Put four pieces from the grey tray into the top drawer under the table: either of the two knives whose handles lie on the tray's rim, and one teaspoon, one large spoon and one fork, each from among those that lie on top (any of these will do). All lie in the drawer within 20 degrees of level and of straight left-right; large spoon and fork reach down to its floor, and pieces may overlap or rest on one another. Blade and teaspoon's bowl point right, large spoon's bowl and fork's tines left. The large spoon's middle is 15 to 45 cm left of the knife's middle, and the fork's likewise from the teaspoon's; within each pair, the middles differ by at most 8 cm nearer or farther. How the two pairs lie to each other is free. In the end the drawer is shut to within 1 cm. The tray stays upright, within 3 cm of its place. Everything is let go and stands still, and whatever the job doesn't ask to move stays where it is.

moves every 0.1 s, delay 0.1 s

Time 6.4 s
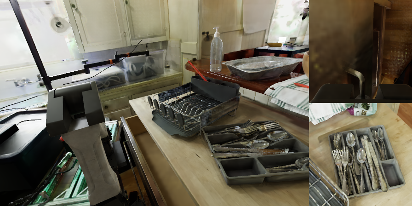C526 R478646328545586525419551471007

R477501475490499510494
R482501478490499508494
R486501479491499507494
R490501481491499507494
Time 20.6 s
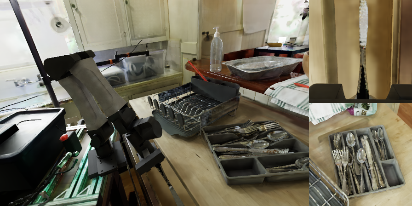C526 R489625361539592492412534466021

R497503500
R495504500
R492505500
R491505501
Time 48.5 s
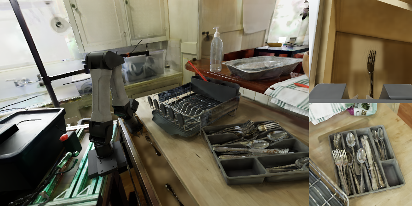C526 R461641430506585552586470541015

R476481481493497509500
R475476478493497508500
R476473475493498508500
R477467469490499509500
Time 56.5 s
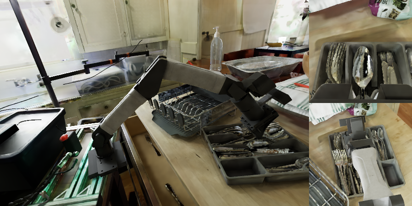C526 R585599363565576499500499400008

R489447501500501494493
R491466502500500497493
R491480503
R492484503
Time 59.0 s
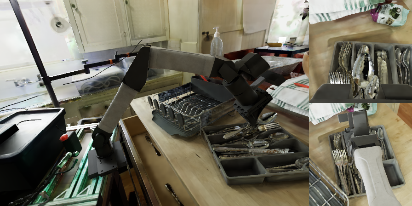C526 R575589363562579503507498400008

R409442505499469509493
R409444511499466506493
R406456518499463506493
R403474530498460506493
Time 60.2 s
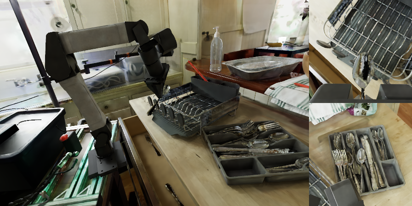C526 R493564391522588542592496460008

R441526560502464492493
R453535563503465488493
R462540567505467486493
R468542569507469485493
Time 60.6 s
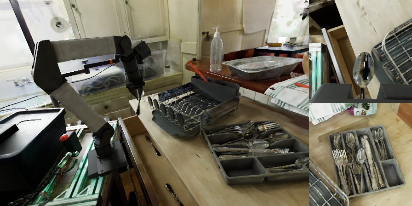C526 R470575409503589546600493506008

R470542570509471485493
R481546561510478485493
R488550552511484486493
R500548538512492486493
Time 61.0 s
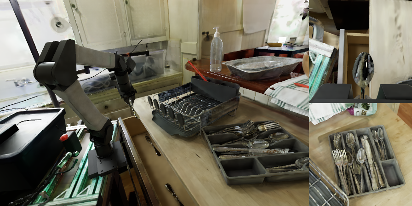C526 R456594427495588546589483542008

R507544531513497486493
R511540527515499486493
R512538526516500486493
R510539521513500488493
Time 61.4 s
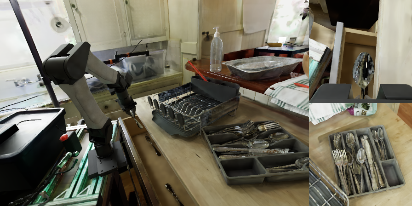C526 R457610430502587549586474544008

R508539518512500489493
R504532510507499492493
R501524503504499495493
R501508506505499496493
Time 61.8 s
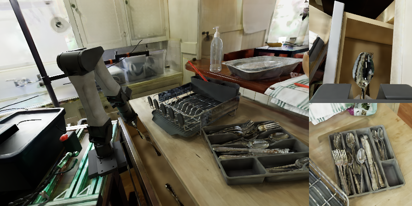C526 R457626429507587549584468545008

R502500509506499497493
R501497508505499498493
R500498505504499499493
R499499502
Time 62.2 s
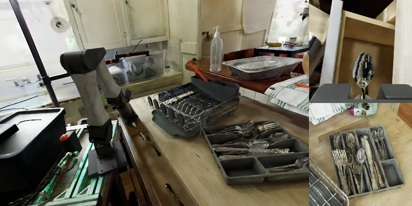C526 R458627431509585551583466544008

hold
hold
hold
hold
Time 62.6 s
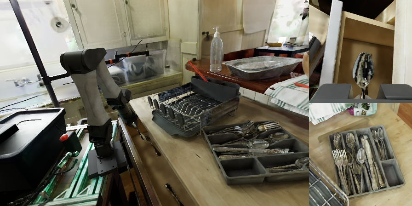C526 R458627431509585552583465543008

hold
hold
hold
hold
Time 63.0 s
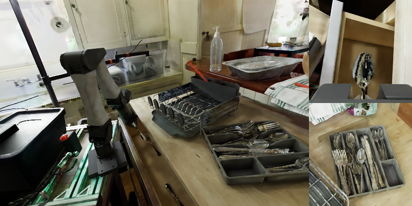C526 R458627431509584553582464544008

R496505503500495502493
R493510506501491505493
R496518506500491506493
R499524504499493507493
R503523503499496506493
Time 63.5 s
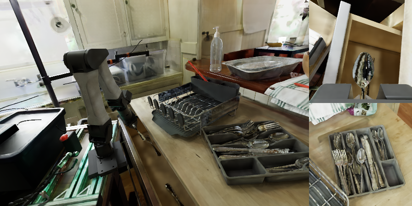C526 R456631432503585553580467549008

R504517505501498505493
R505512509503499503493
R505510510503500503493
R505510509503500502493
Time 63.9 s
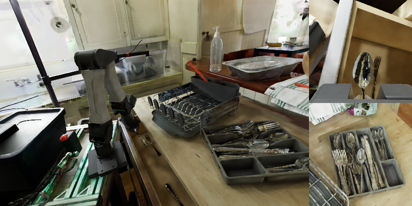C526 R457637430498586551581471551008

R505510509503501502493
R506510509503501502493
R506511509503501502493
R508510509503502502493
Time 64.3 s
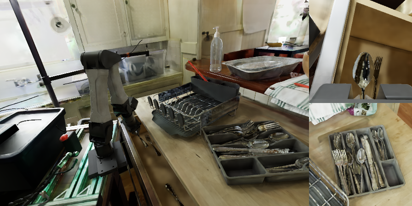C526 R458641431497586552582472551008

R509510510503502502493
R511508512503502501493
R512507513504502501493
R513507513505502500493
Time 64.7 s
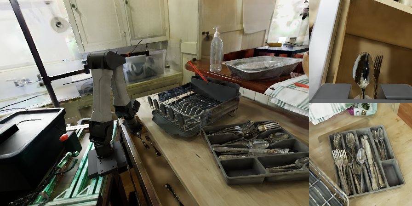C526 R460644431497585552583473549008

R513508513505503500493
R512510513505504500493
R512510514506505500493
R511511513507506499493
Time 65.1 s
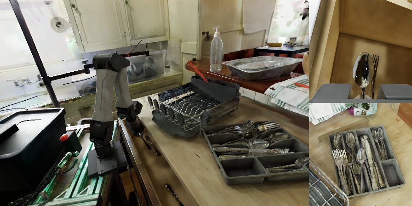C526 R463647433499583555584470546008

R511511511507507499493
R512511510507508499493
R513510509506508498493
R512513505504508499493
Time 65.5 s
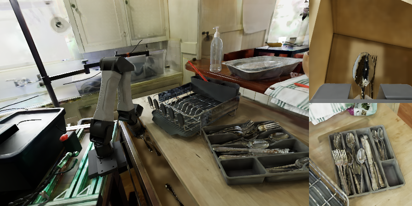C526 R464651435503581559585467541008

R510516501502508500493
R508512500502506500493
R508506502502505500493
R507501504502504500493
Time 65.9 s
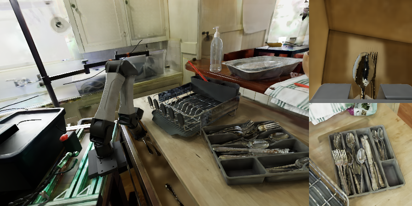C526 R465655434505580559586467538008

R506501503501504500493
R505502502500503500493
R505503501500503500493
R504503501
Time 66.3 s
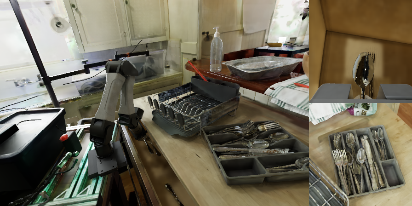C526 R466654436507579560587465536008

R502503500
R500502499
hold
hold
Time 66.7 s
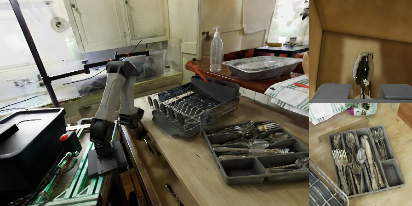C526 R467655436508579560587465535008

hold
R500501499500500501514
R500501499500500501513
R499501499500500501512
hold
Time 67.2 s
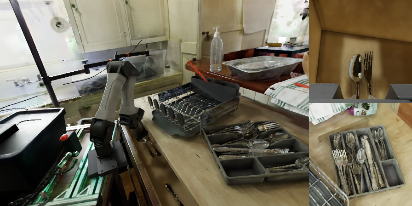C526 R467655435508579560587465534022

hold
hold
hold
hold
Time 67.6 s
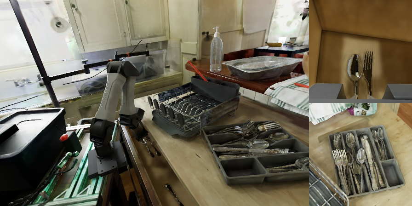C526 R467655435508579560588466534020

R491499493496497502500
R484498486492494504500
R482493483490492505500
R481487484490491504500
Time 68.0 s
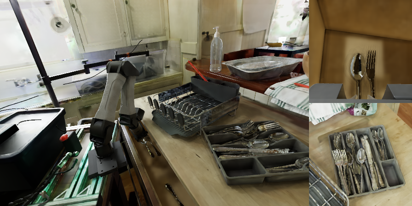C526 R465655434505581558588469536020

R485482490492491503500
R487481491493491502500
R487483489493493501500
R486484489494494501500
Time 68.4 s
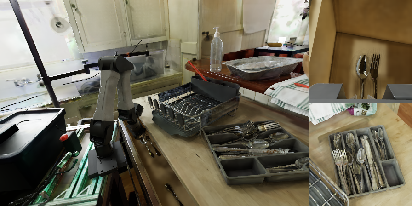C526 R462650433499584555586473543020

R484485487494495500500
R484486483493495500500
R486485482493496499500
R490484483493498498500
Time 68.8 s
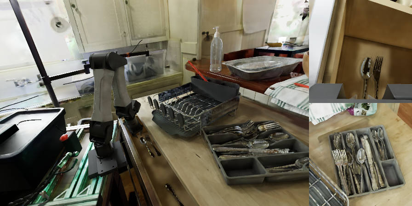C526 R458644432496585553584474548020

R494480483493500496500
R496477482493503494500
R494473478492505493500
R491471474492507492500
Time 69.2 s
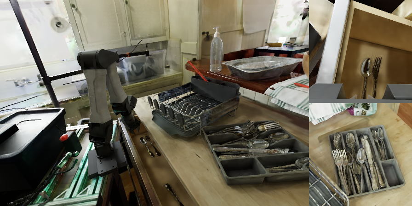C526 R457637431499586552582472549020

R489466467489507498500
R488462460486507504500
R490447460485508512500
R490432464485508517500
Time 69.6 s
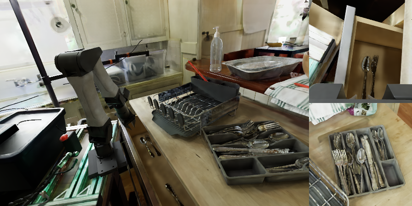C526 R453624427502587549584472546020

R499419466491514519500
R503416462495518520500
R514427447499527519500
R522438437502534517500
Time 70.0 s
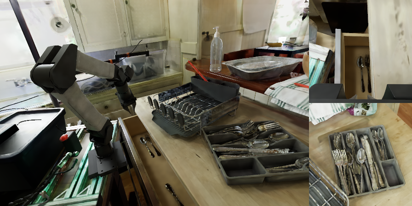C526 R460591424500584554595483525020

R530447432504538515500
R533450435506539514500
R544455438509540509500
R553460440510541505500
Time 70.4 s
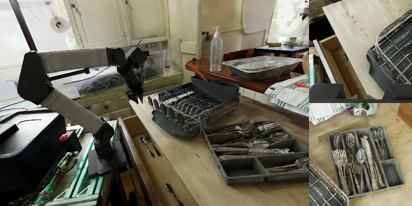C526 R478573403523579557596493473020

R565472437509542500500
R575481435507543497500
R583491432506545494500
R591494430505547491500
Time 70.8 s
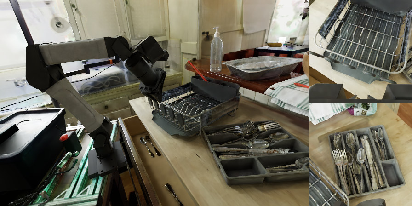C526 R501567380549575545569498428020

R594495428504549489500
R595495425503550488500
R595496427502548488500
R595499430501545489500
